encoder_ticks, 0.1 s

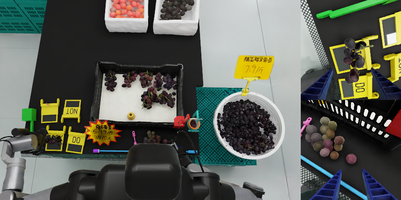R joints 5 -58 62 -127 31 41 -25, 206 -139 54, 62 35 -70, 50 -87 0, 43. L joints 22 69 13 -91 71 63 21, 224 572 105, 17 10 -98, 97 -19 15, 78. Camera 79 -8 1394, 29 -1 -96, 1 -100 2
2105,1392,2753,603,2403,2513,1759,43,2301,2828,2195,1011,2853,2761,2285,78

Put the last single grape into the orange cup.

2105,1392,2753,604,2405,2512,1760,43,2301,2828,2195,1011,2853,2761,2285,78
